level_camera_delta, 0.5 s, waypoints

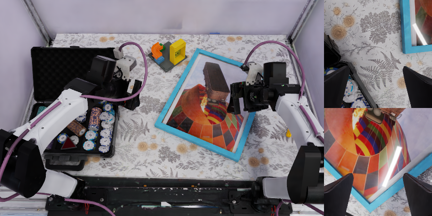R 253 805 482, -36 79 50, 93 23 30, 78. L -136 782 509, 42 73 54, 85 -12 -51, 83. Camera 929, -2 86 51, 100 2 0

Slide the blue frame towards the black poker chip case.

R579504569483551486474 L582510549487496510479
